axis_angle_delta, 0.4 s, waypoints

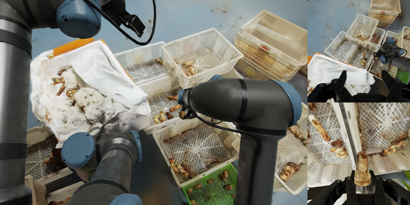R 519 81 263, -43 27 -86, -62 -78 7, 41. L 378 291 857, 48 0 -88, -2 -100 -1, 88. Camera 0 -84 1250, 42 31 -85, 59 -80 0

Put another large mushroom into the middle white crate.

right position: 0.5 1.4 0.8; rotation: 0.91 0.37 0.17 1.9
left position: 0.0 0.0 0.0
